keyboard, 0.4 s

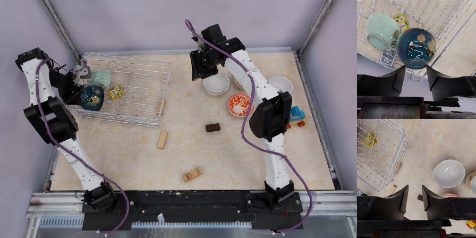R 55 777 627, -41 82 40, 88 25 40, 39. L -434 812 561, 47 86 20, 39 0 -92, 60. Camera 957, -3 88 48, 100 3 0

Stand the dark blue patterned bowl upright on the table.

R> a7 r11 s1 k2 e1 j6 L> d6 r43 w13 i9 j6 x41
